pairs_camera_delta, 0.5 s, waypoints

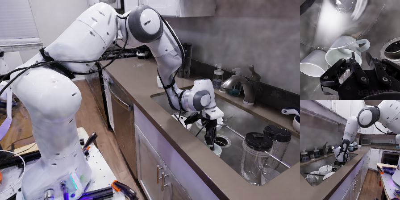R 319 233 869, 22 96 20, 52 -28 81, 36. Camera 471, -2 -89 -46

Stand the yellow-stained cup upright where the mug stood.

position x=+0 y=+0 z=+1 rotation rx=+0.0 ry=-0.3 rz=+0.0 grip=-36
